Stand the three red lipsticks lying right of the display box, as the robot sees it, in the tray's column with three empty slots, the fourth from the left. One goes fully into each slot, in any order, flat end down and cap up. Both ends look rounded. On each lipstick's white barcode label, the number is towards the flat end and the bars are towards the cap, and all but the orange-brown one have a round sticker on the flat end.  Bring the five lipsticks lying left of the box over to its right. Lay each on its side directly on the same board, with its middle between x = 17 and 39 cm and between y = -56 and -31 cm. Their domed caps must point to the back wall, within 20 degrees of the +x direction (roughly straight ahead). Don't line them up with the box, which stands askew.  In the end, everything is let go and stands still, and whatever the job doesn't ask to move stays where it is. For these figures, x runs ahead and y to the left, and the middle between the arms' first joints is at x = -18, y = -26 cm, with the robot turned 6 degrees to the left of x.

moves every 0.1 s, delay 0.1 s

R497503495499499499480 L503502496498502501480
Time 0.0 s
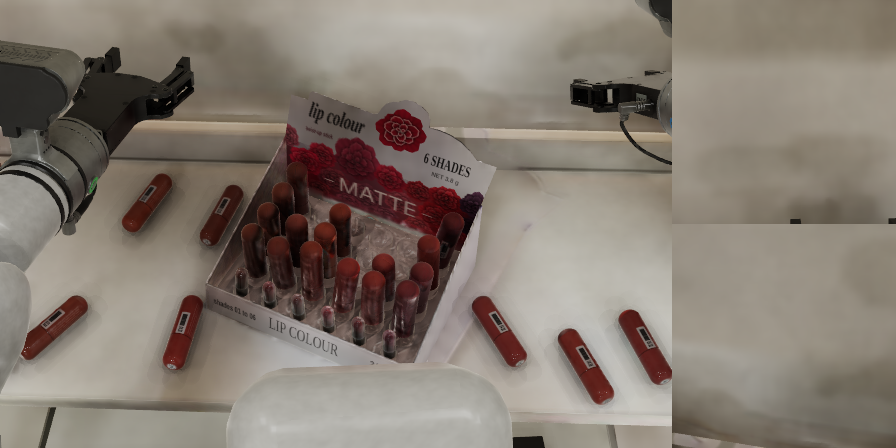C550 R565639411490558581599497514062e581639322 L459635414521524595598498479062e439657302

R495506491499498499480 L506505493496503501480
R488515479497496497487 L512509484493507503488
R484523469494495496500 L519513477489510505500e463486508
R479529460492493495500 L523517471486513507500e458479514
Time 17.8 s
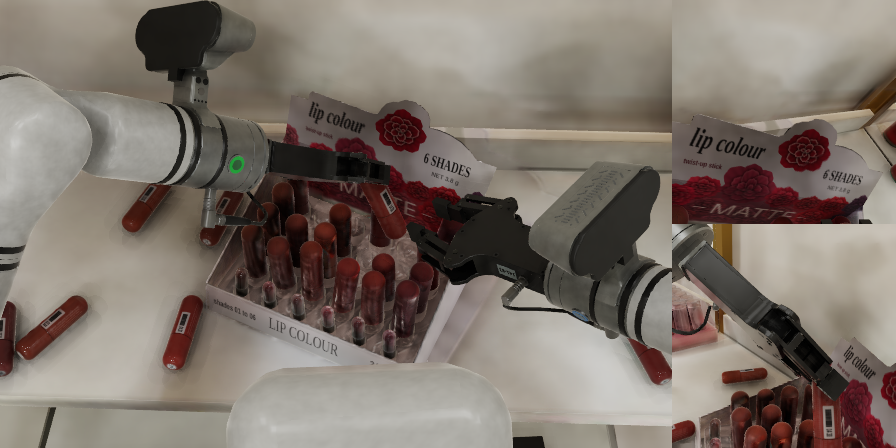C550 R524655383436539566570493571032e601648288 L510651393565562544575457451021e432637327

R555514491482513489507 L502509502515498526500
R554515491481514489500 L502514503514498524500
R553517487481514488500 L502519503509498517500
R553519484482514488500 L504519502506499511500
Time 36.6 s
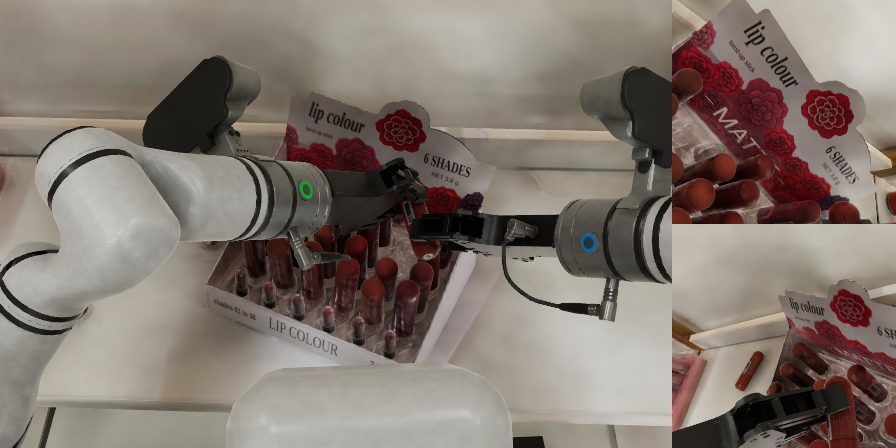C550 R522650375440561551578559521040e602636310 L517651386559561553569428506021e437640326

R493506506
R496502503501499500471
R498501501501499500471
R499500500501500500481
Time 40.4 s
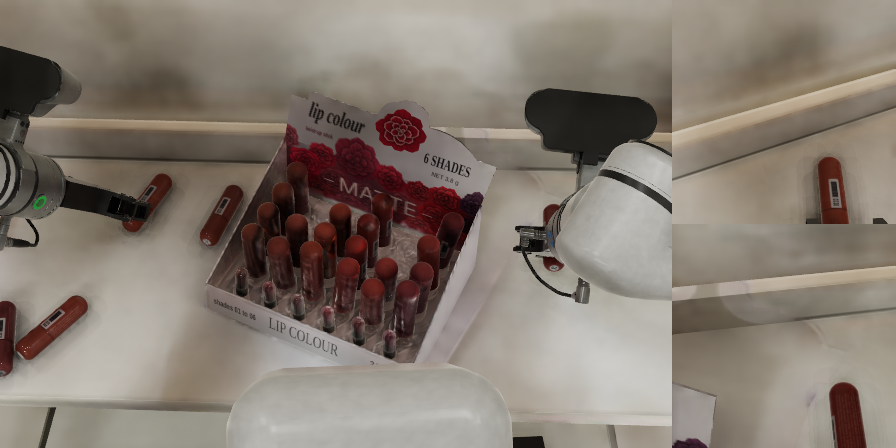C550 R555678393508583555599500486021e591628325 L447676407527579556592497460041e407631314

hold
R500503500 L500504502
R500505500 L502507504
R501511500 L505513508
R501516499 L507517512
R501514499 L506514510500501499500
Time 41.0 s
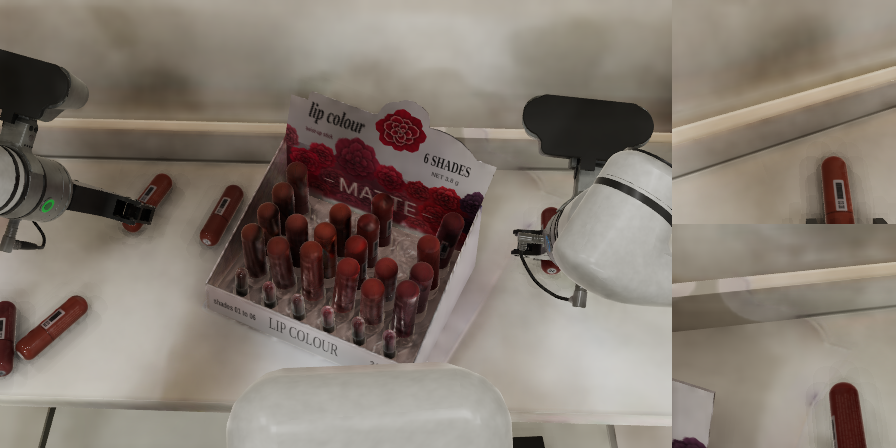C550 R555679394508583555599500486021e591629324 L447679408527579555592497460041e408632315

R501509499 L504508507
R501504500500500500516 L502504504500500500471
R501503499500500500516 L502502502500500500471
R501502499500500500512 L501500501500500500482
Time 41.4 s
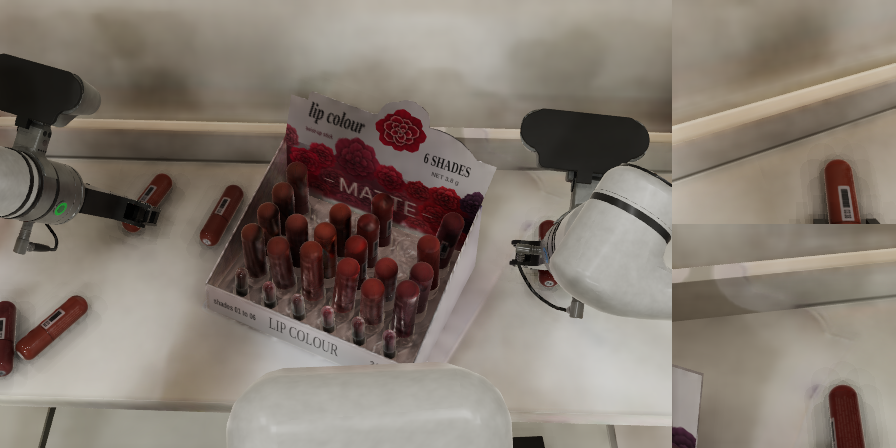C550 R555683393508583555599500486028e591631323 L449684411527579555591496460026e411633316

L500499500500500500492
L500499500500500500492
L500499500500500500492
R500497499 L501495500
R500493498 L502490499
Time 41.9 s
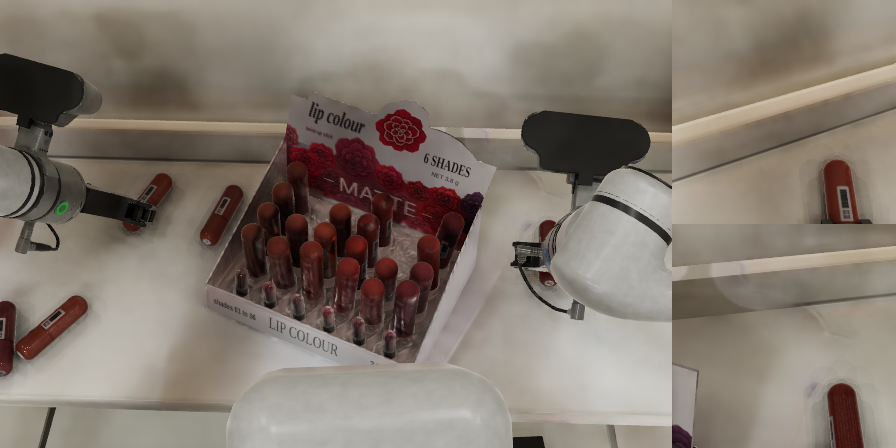C550 R555684393508583555599500486035e592631323 L449684411527579555592496460021e411633317

R496482497501500502500 L512479496499500496490
R492474497501500504500 L521471492498499492490
R484468496502501509506 L536466487497499488490
R477465495503502513506 L546465482495498485490
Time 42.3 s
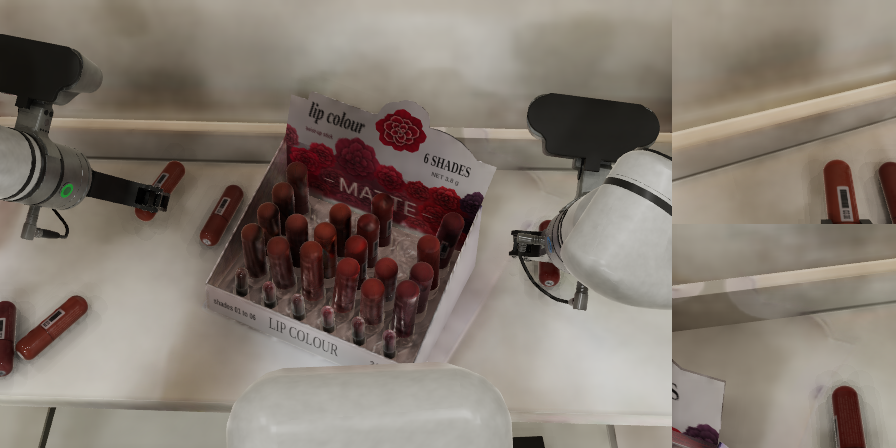C550 R553676392504583556599505485036e592629324 L456675408533578553592487462021e411631318

R471464494504501516500 L555466478494498483490
R468465495504501518500 L558468477495499482490
R466469493504501519500 L560472475495499480490
R464471492504501519500 L560476474495498479490
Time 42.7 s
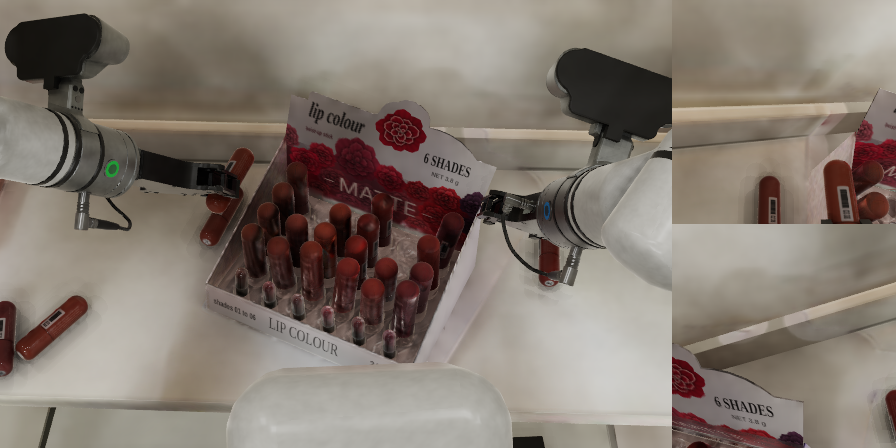C550 R541662390486578561594530483041e591629325 L477662399550572548586460469021e414632320

R464475490503502521500 L561482471495498479490
R464478489502502521500 L561486470496498478490
R468482489502501519500 L556489473496498480490e530535484
R471484491502501517500 L550491476496498482490e532532483
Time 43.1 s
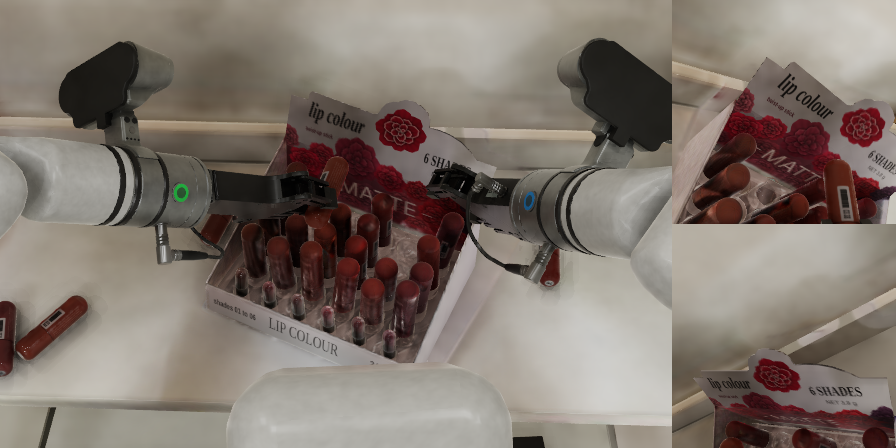C550 R526651387467568566581556483041e587634323 L501654387568558545572434477021e421641317

R481489494501501512500 L536493483498498487490
R488493496501501508500 L523495489499499492490
R495497499500501504500 L509497496499499496490
L503499498
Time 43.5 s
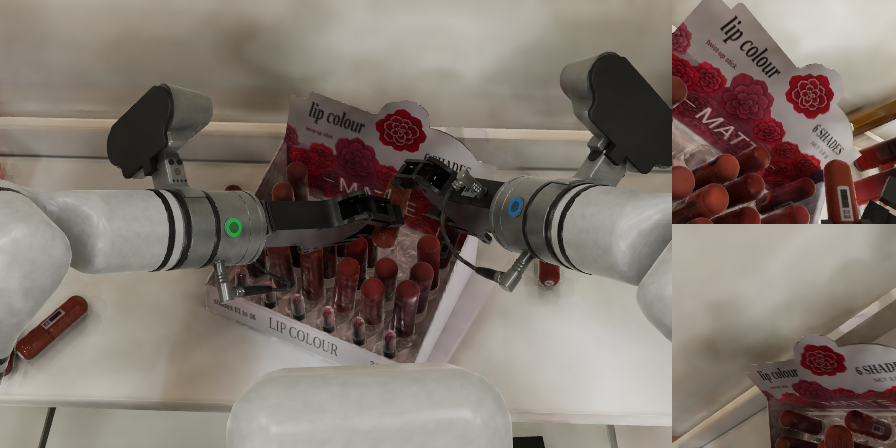C550 R519647385458560568571568483041e585638321 L513652380575549544561423481021e429649312

hold
hold
hold
R499502502
R497504505
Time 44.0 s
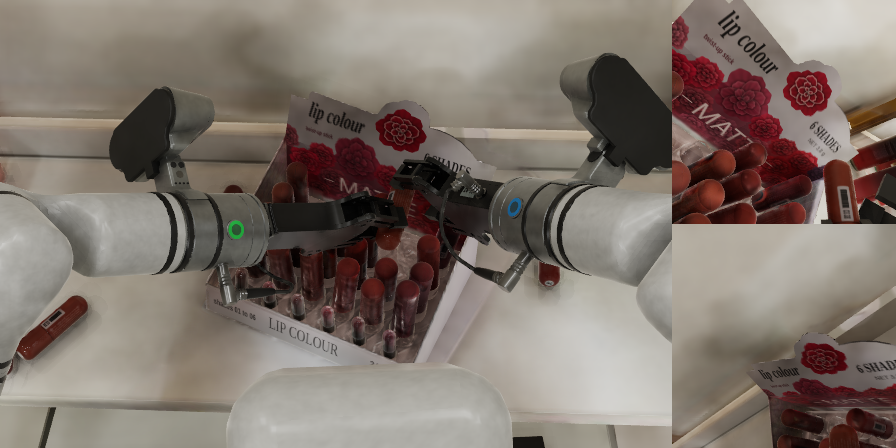C550 R519647385458560568570569483041e584639321 L513652380575548544561423481021e430650312

R494509510
R493513513
R495512510
R497508507
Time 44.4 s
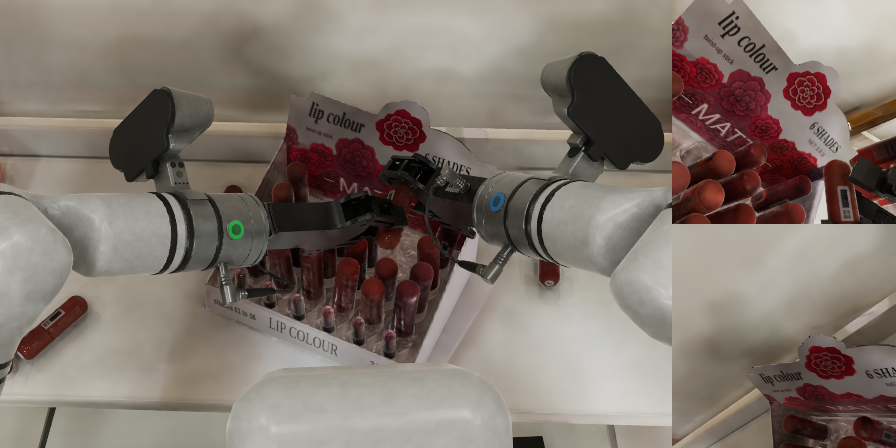C550 R516650389457560568571569483041e583640320 L513652380575548544561423481021e430650312

R499504503499500500471
R500503501500500500471
R500501500500500500481
R500501500500501500491
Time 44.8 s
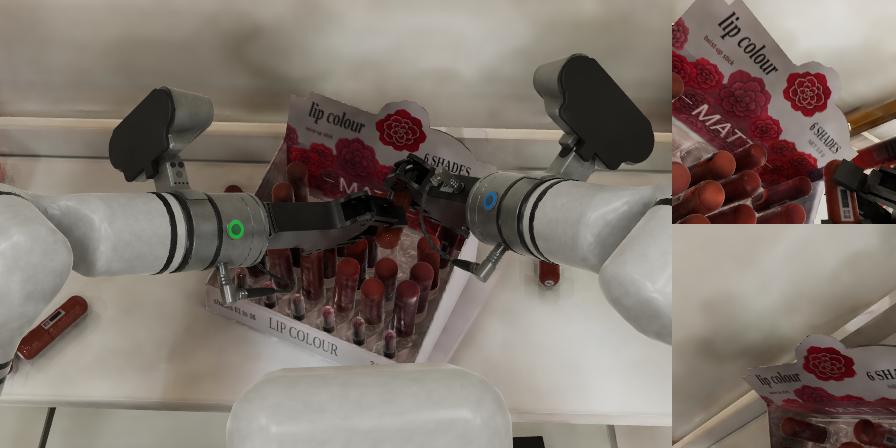C550 R516652390457560567570569483021e582641320 L513652380575548545561423481021e430650312

R500501500500501500491
R501500500500500499491
hold
hold
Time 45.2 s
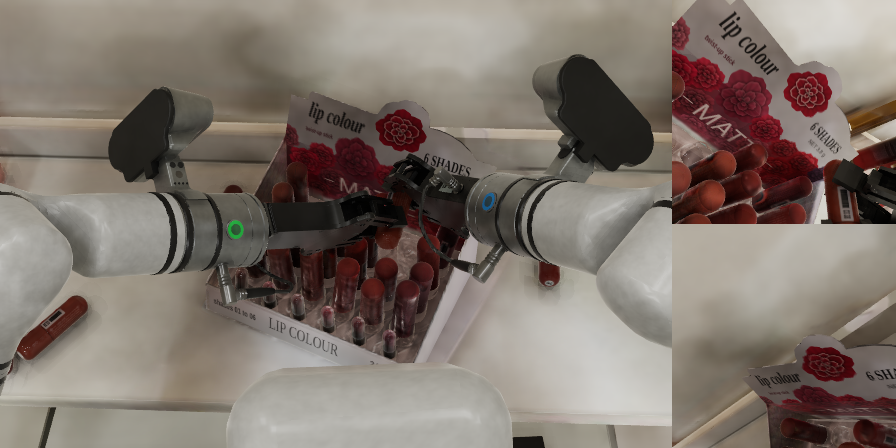C550 R516652390458560568570569483021e582641320 L513652380575548545561423482021e430650312

hold
hold
L500500500500500500514
L500500500500500500511
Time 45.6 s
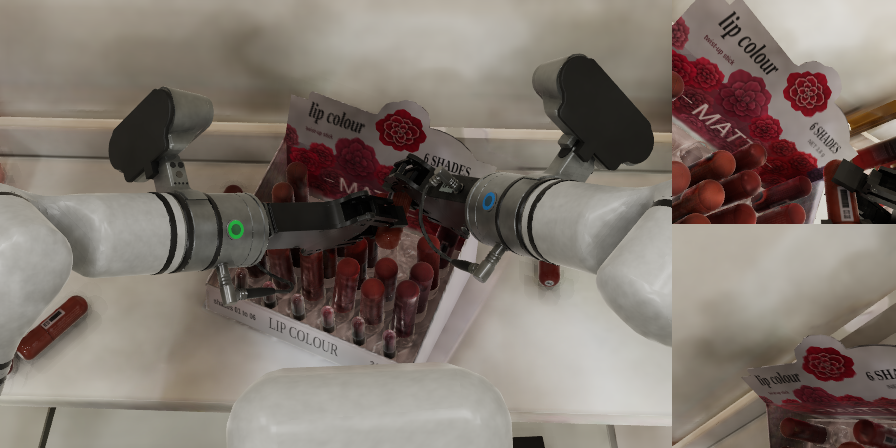C550 R516652390458560568571569483021e582641320 L513652380575548545560423481022e430650312

L500500500500500500508
hold
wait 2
R505502500500500499490 L496498498
R511504501499499496490 L493496496
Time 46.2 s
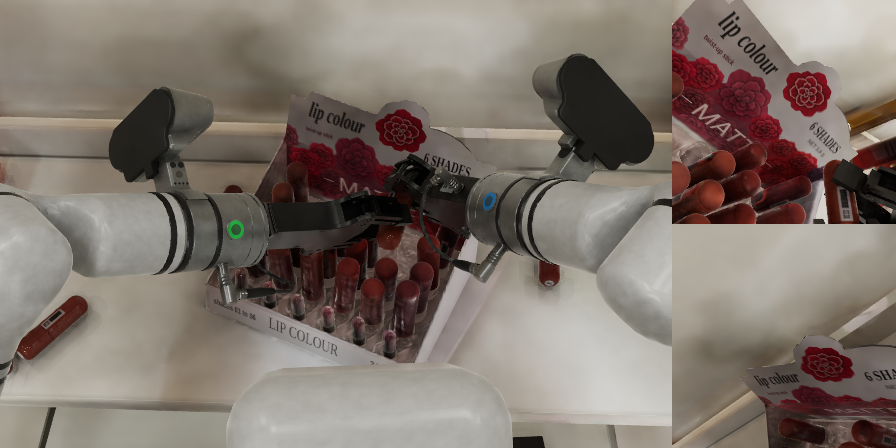C550 R516652390458561567571568483021e583640320 L513652380576548544560422481031e429649312

R528510502499499491490 L478496495501501504500
R541514503499499487490 L466497495502503507500
R553520503497499483490 L451503499504505513511
R559522504497499481490 L443509501504506517511
